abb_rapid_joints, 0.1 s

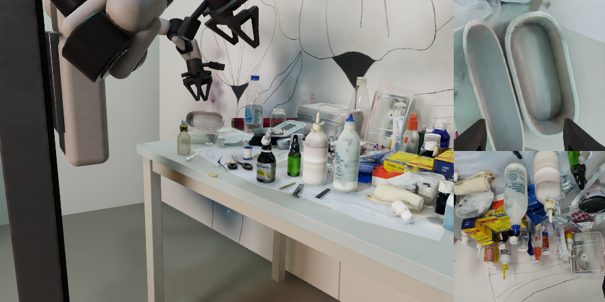R joints 51 82 115 -136 24 -66 -92, 281 -253 369, 57 1 -82, 2 100 3, 89. L joints -38 71 -37 -98 19 36 -66, 454 347 152, 6 -33 -94, -84 -52 13, 45. Camera -205 -1116 401, 45 85 -27, 89 -46 1
T_ROB_R: MoveAbsJ [50.6,81.6,115.0,-135.8,24.5,-66.2,-91.9], vmax, fine, tool0;
T_ROB_R: g_MoveTo 89.3;
T_ROB_L: MoveAbsJ [-38.4,71.0,-37.1,-97.8,18.7,36.3,-66.3], vmax, fine, tool0;
T_ROB_L: g_MoveTo 45.3;

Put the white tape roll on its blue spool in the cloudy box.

T_ROB_L: MoveAbsJ [-39.3,69.0,-39.2,-101.3,17.0,39.9,-63.6], vmax, fine, tool0;
T_ROB_L: g_MoveTo 44.6;
